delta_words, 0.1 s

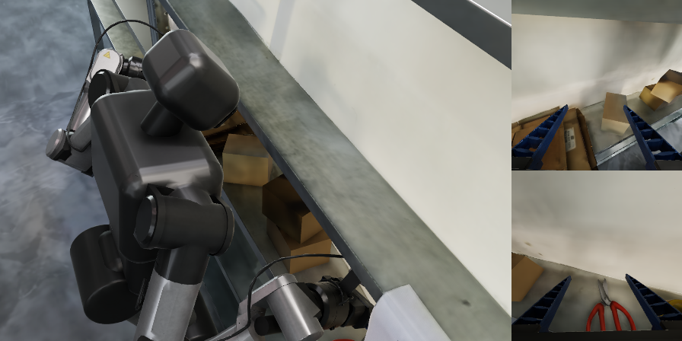R 242 1035 752, 65 58 50, 61 -1 -79, 101. L -134 927 1383, 96 28 1, 2 -3 -100, 101. Camera 1163, 0 66 75, 100 0 0

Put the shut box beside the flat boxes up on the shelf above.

L right 5 down 17 near 8 cw 2 tipleft 1
